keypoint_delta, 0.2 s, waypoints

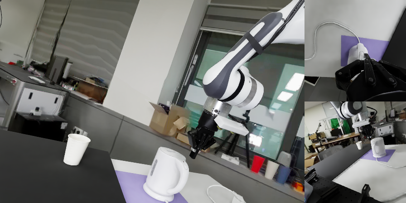R 210 144 706, -7 99 14, -87 1 -49, 0. Camera 367, 1 1 100, 94 -33 0

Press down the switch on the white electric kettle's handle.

R500519505500500503500500503
